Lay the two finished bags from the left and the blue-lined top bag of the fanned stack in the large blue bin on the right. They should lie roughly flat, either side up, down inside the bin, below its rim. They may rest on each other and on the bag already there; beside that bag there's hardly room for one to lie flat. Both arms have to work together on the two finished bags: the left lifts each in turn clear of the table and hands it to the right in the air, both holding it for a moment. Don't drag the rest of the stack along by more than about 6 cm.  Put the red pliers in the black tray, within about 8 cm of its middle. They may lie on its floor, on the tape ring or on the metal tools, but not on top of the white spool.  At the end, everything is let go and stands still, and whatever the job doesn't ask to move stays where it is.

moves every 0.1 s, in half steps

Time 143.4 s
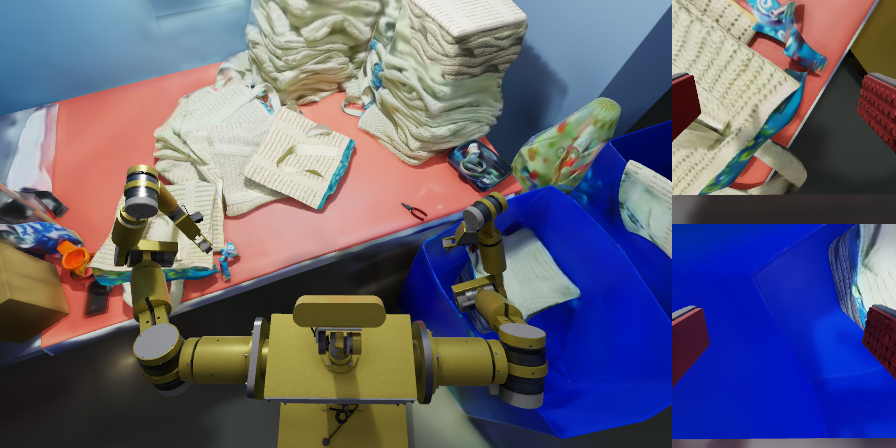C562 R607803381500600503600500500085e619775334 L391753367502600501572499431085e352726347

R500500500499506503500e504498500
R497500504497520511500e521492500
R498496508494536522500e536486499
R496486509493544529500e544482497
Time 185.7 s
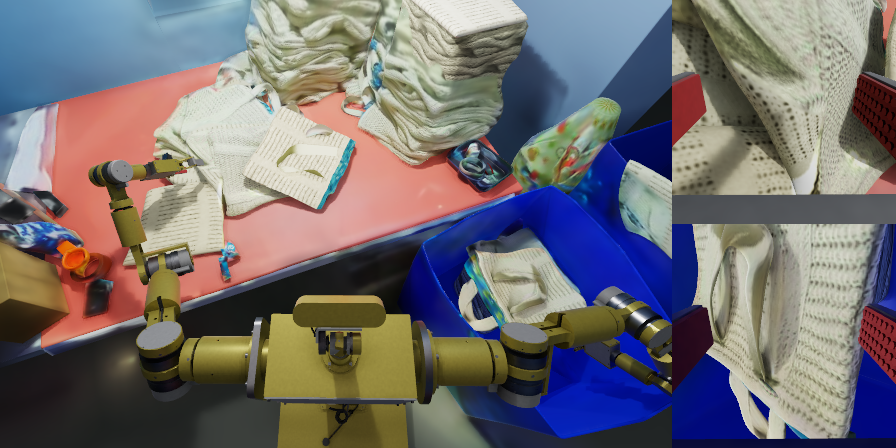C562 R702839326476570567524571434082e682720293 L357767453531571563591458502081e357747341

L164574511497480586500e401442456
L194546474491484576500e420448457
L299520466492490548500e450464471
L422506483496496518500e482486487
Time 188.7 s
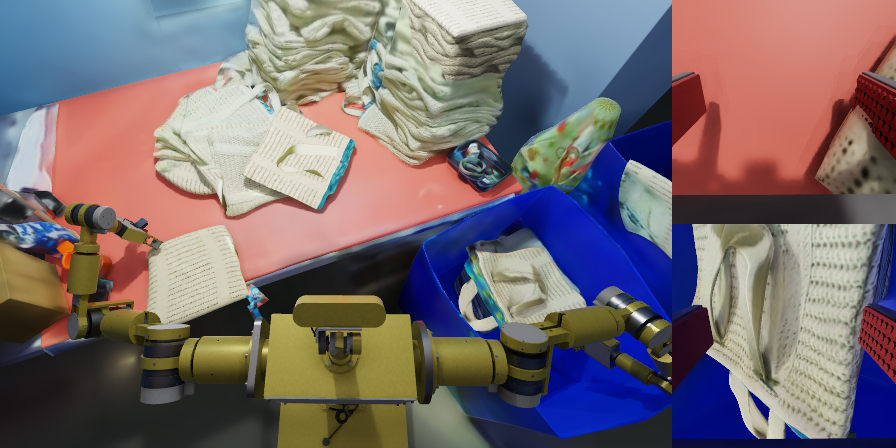C562 R702839326476570567524571434082e682720293 L330794390509596525584506447081e325745302

hold
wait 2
L500500500502498499500e500502496
L503500501504492491500e499508485
L504500500508482482500e499514473
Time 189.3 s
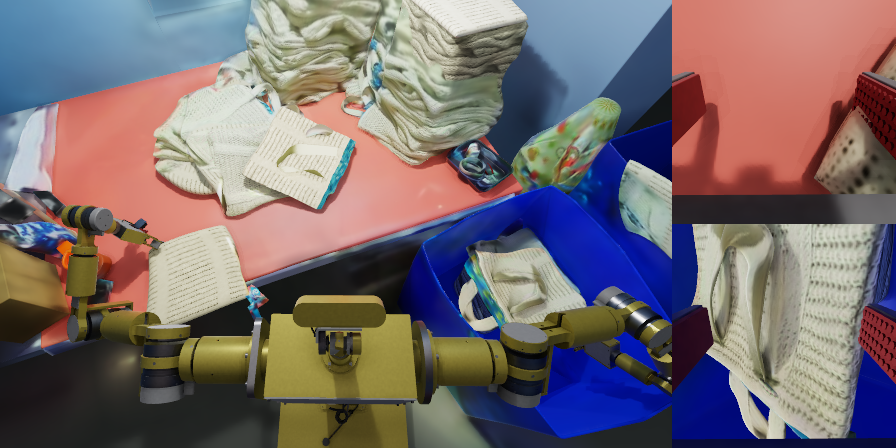C562 R702839326476570567524571434082e682720293 L330794390513595528587503450081e325746300

L503494501513474477500e498520458
L500486500515470473500e499520448
L493476499518468470500e498520442
L485466497519468472500e499516439
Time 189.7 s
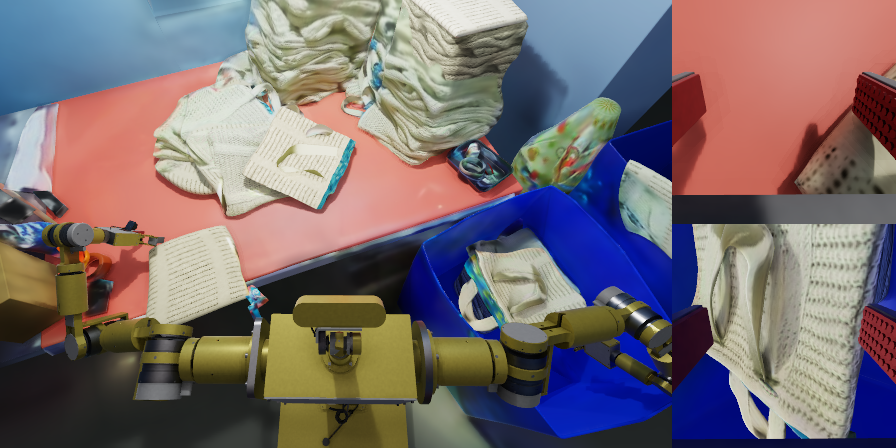C562 R702839326476570567524571434082e682720293 L330789391524586544595488471081e324750289

L480458497518468474500e500512441
L479454495516470475500e502508444
L481454494514476481500e501504452
L484462495513482486500e500502463
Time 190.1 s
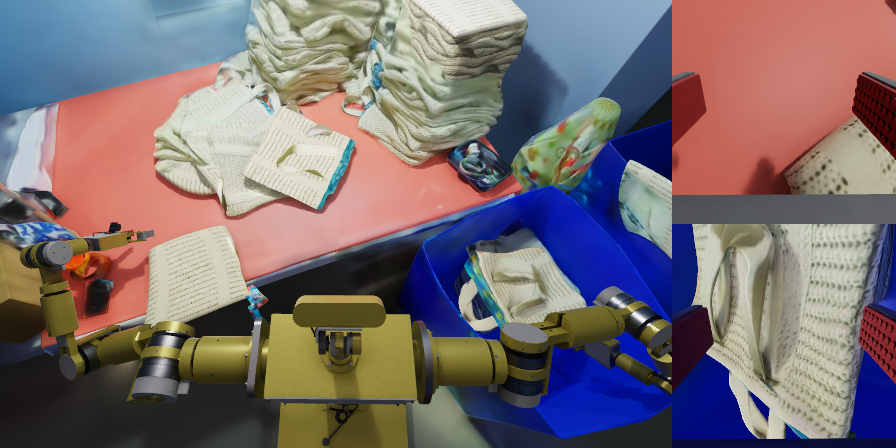C562 R702839326476570567524571434082e682720293 L326779391527575560596475488081e324751279

L489476497507490492500e501500477
L496492497e499498494
L499498498
hold
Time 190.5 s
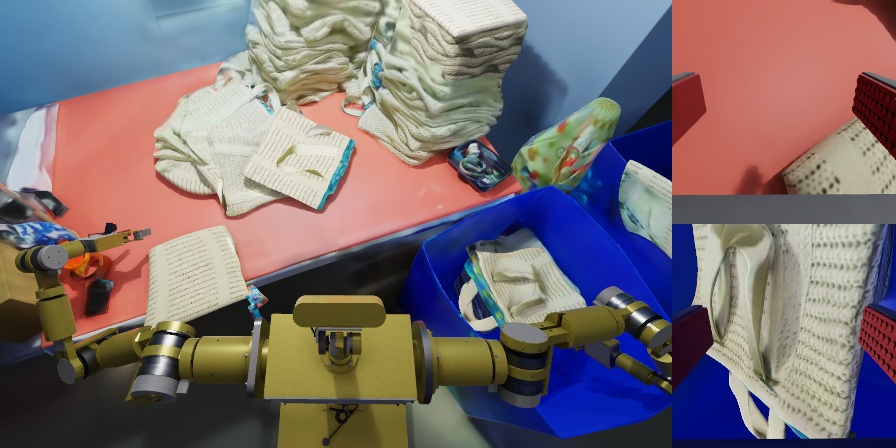C562 R702839326476570567524571434082e682720293 L325777390527574562596473490081e325752276

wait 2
L502506487499498494500e502506492
L509528454495496478500e511520474
L518546413490494460500e521534447
L521544377490492448500e531540424
